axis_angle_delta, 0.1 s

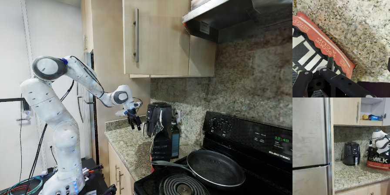R 431 -21 188, 16 -25 -95, 3 97 -25, 88. Camera -43 -743 558, 61 78 -14, 79 -62 0

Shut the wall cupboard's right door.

position: -0.9 -0.2 0.6; rotation: 0.56 -0.25 0.79 1.7; gripper: 8.3
